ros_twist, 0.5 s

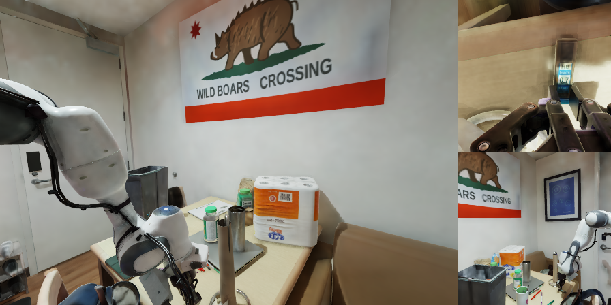R 535 -185 17, 17 -2 -99, 11 99 0, 18. Camera 230 -627 566, 74 66 -11, 66 -75 -2

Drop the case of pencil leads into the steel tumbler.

twist: {linear: {x: -0.009, y: 0.015, z: 0.066}, angular: {x: -0.01, y: -0.02, z: 0.00}}
gripper: {position: 0.000}
